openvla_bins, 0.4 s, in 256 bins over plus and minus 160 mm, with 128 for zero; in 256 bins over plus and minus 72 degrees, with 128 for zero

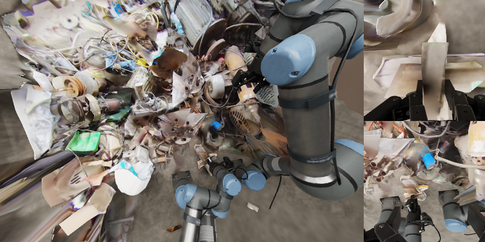R 270 -123 513, -5 53 85, 100 -4 9, 88. L 184 280 819, -12 -1 99, 48 87 7, 31. Camera 913, 9 -8 -99

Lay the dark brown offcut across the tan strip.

128 128 128 128 128 128 255 128 128 131 128 128 128 0
